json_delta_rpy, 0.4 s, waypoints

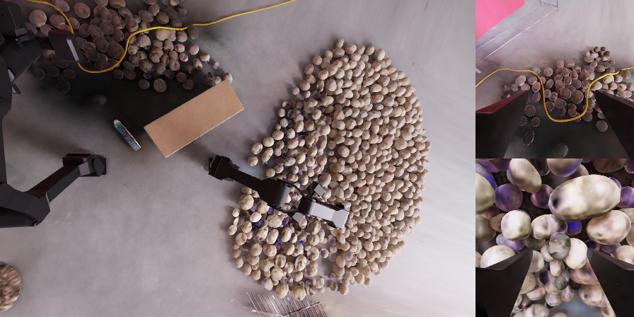R -144 -587 70, 2 4 -100, -74 67 1, 71. L 353 225 279, 75 -1 -66, -1 -100 0, 86. Camera 70 -123 861, -4 -23 -97, 1 -97 23

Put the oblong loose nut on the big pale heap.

{"right": {"position": {"x": 31.2, "y": 9.6, "z": 42.1}, "rotation": {"roll": -1.6, "pitch": 0.5, "yaw": -7.1}}, "left": {"position": {"x": 0.0, "y": -0.2, "z": 0.1}}}
